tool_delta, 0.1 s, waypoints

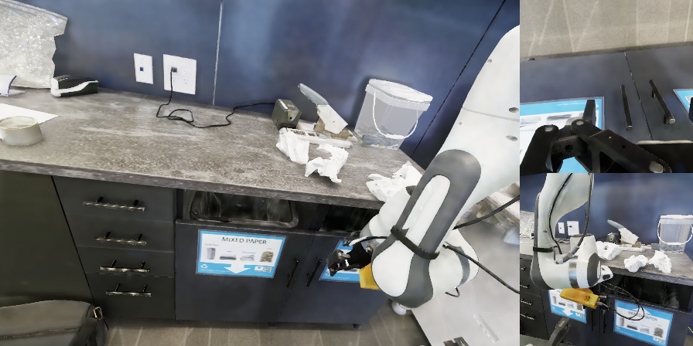R 347 551 412, 0 98 18, -100 0 1, 88. Camera 391, 10 53 84, 98 -18 0

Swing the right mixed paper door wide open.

R457500544500489493500
